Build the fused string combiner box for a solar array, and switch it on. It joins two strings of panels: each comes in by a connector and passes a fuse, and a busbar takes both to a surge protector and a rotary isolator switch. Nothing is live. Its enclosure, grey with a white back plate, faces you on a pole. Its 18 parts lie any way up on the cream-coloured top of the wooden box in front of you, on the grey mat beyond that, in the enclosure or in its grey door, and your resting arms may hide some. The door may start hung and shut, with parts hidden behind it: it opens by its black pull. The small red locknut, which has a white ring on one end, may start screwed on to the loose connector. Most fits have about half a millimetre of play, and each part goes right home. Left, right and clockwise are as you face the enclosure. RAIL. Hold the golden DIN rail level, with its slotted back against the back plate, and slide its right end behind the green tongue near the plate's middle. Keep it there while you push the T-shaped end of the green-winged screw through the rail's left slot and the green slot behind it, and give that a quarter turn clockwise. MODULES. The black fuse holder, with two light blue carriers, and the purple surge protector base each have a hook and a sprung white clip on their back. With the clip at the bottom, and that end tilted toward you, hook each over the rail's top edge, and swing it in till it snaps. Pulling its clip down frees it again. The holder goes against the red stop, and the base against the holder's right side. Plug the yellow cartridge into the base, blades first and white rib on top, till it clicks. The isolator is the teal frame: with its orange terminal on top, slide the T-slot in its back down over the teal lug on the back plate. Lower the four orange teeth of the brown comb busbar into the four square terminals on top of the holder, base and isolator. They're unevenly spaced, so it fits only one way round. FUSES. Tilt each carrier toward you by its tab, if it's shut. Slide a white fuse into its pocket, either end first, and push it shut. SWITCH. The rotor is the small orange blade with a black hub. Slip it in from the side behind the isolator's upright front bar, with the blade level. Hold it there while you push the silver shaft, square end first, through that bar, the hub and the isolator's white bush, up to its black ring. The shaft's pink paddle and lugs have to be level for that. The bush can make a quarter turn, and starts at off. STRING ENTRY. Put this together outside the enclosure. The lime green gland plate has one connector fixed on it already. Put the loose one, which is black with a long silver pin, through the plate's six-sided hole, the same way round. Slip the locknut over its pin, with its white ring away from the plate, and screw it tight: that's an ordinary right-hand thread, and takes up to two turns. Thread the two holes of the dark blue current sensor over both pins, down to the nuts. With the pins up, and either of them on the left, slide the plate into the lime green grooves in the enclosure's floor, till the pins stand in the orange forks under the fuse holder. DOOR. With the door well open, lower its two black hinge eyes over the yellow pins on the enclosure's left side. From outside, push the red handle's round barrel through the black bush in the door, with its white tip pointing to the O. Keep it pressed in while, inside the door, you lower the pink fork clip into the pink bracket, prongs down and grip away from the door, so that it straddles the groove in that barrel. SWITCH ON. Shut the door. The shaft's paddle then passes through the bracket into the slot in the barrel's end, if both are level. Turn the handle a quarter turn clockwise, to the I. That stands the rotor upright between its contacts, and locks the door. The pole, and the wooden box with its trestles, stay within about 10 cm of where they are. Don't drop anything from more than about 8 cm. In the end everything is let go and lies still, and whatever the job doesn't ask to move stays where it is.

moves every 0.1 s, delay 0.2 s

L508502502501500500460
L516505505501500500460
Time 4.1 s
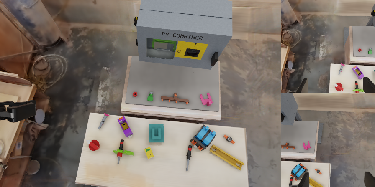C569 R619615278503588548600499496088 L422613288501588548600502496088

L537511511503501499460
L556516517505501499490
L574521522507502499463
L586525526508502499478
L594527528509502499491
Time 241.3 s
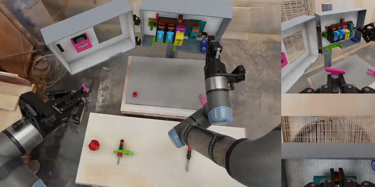C569 R561665370501498600501600502011 L453642306556541572579500439015

R497501502500495500490
R497501502500496500490
R497501502500496499490
R497501502500496499490
R497501502500495499490
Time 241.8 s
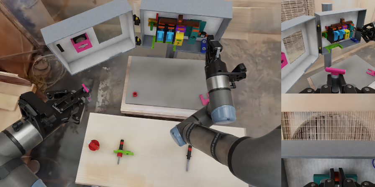C569 R560665371496498600501600502011 L453642306556541572579500439015

R497501502500495499490
R497501502500496500490
R497501502499496500490
R497501502499496500490
R497501502499496500490
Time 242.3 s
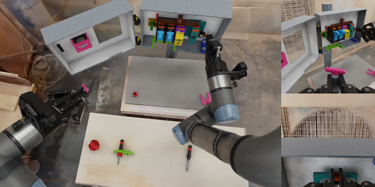C569 R559665372491498600502600502011 L453642306556541572579500439015

R497501502500496500490
R498500502500497500490
R497499502500497500490
R497499502
R497500501500497500490
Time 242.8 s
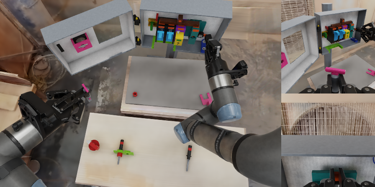C569 R558665372487499599502600502011 L453642306556541572579500439015

R496500501
R497500501
R497500501500498500490
R497500502
R497501502500498500490
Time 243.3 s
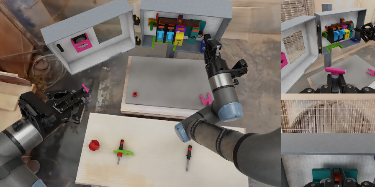C569 R557665372485499599501600502011 L453642306556541572579500439015

R497501502
R497501501500498500490
R497501501
R497501501
R497501501
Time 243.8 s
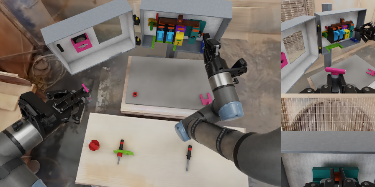C569 R556665373483498598501600502011 L453642306556541572579500439015

R496501501
R497501501
R496501501
R496501501
R496502501
R496502501
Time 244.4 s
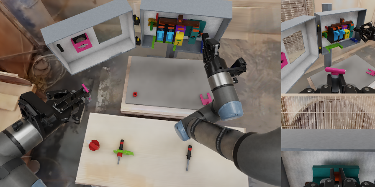C569 R555664373482498598501600502011 L453642306556541572579500439015

R496502501
R496501501
R496501501
R496501501
R496501501
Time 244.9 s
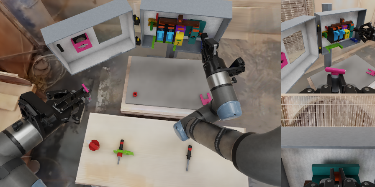C569 R554665373482498598501600502011 L453642306556541572579500439015

R496501500
R496501500
R496501500
R496501501
R496502501
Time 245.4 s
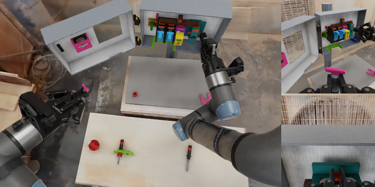C569 R553664373482498598501600502011 L453642306556541572579500439015

R496502501
R496502501
R497501501
R498501500
hold
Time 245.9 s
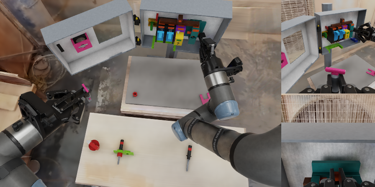C569 R552665374482498598501600502011 L453642306556541572579500439015

hold
hold
R499502500
R499503500
R499503500
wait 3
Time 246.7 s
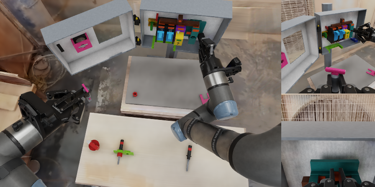C569 R551665374482499598501600502011 L453642306556541572579500439015

R501499500
R501498500
R501498500
R501498500
R501498500
R501498500
R501498500
R501498500
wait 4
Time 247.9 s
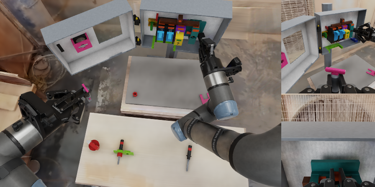C569 R552665374482499598501600502011 L453642306556541572579500439015

hold
L505501502501503502490
L510502504503506505490
L525506509508515512490
L538509514512523518490
L550513519516530524490
L559515522518536528490
L564517524520539530490
L568518525521541532490
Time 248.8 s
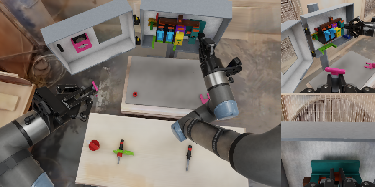C569 R552665374482499598501600502011 L461644309562543566567516427015

L569518525521542532490
L570518525521542532490
L570518525521542533490
L570519526522542533490
L569519526522542533490
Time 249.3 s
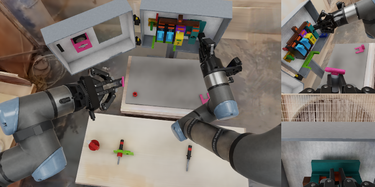C569 R552665374482498598501600502011 L480649317570554547522547415015

L569519526522543533490
L569519526522543533490
L569519526521543533490
L569519526521543532490
L569519526521542532490
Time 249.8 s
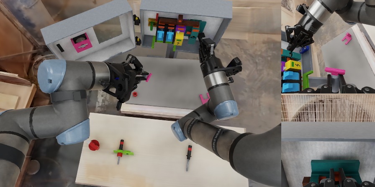C569 R552665374482499598501600502011 L501655325565569531466563430015

L568519526521542532490
L568518526521542533490
L568518526521542533490
L568518526521542533490
L562516530519538529490
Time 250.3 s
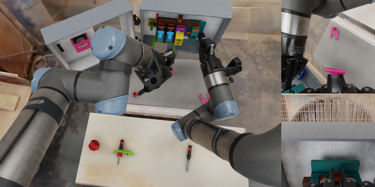C569 R552665374482499598501600502011 L521660333550584522422554468015

L555514533517533526490
L542510538512524518490
L531507542508516512490
L521505538504509507490
L513503532502505504490
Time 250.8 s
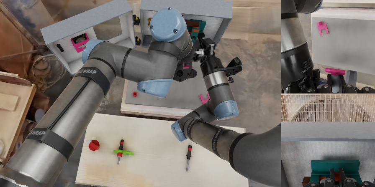C569 R552665374482499598501600502011 L538664343532592522405531509015

L508502522501502502490
L504502514
L502502507
L501502504
L501502502
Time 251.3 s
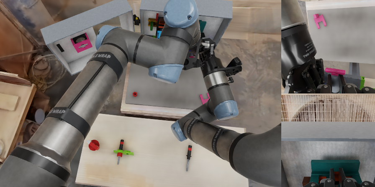C569 R552665374482499598501600502011 L542665352529593523405526515015

hold
hold
hold
hold
hold
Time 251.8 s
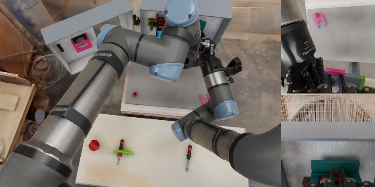C569 R552665374482499598501600502011 L542665353529593523405526515015

hold
L500500500
L500500501
L500501502
L500501503
L500501503
L500500504
L500500504
L500500505
L500500505
L500500505
L500500504
L501500504
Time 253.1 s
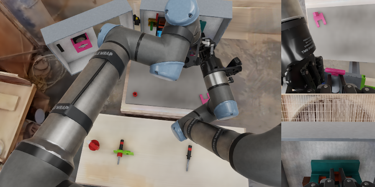C569 R552665374482499598501600502011 L542665354529593523405526515015

L501500504
L501500505
L501500505
L500500505
L500500505
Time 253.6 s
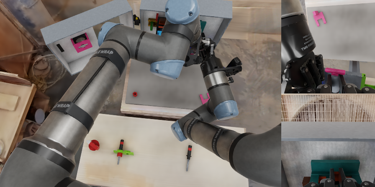C569 R552665374482499598501600502011 L542665355529593523405526515015

L500500504
L500500504
L500500504
L500500504
L500500504
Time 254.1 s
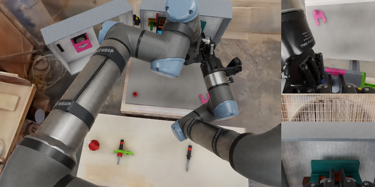C569 R552665374482499598501600502011 L542665356529593523405526515015

L501500504
L501500504
L501500504
L500500504
L500500504
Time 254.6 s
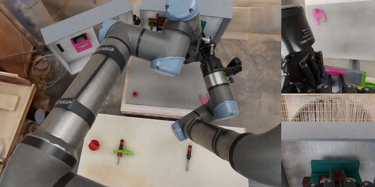C569 R552665374482499598501600502011 L543665357529593523405526515015

L500500504
L500500505
L500500505
L500500505
L500500504
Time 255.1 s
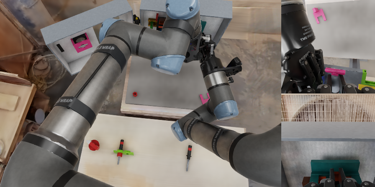C569 R552665374482499598501600502011 L543665358529593523405526515015

L500501504
L500501504
L500501503
L500501502
hold
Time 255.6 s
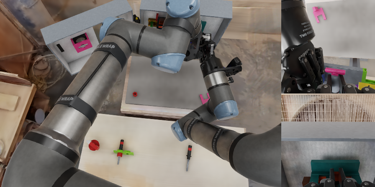C569 R552665374482499598501600502011 L543665359529593523405526515015

hold
R500500500500500500514
R500500500500500500506
R500500500500500500506
R500500500500500500506
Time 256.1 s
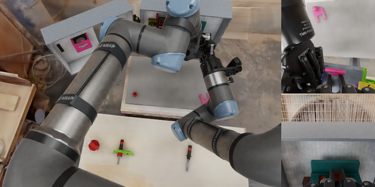C569 R552665374482499598501600502011 L543665360529593523405526515015

R500500500500500500505
hold
hold
hold
L500499501
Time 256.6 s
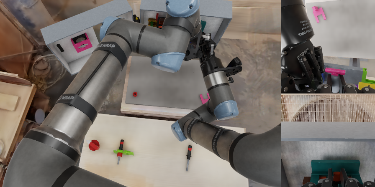C569 R552665374482498598501600502017 L543666360529593523405526515015

L500499502
L501499503
L501499504
L501500504
L501500504
L500500503
L500500503
L500500503
L500500503
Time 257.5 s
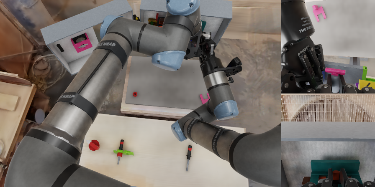C569 R552665374482499598501600502017 L543665361529593523405526515015

L501501504
L501501504
L501501504
L501500504
L501500504
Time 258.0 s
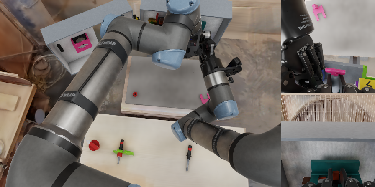C569 R552665374482499598501600502017 L543665362529593523405526515015

L501500504
L501500504
L501501504
L501501504
L501501504
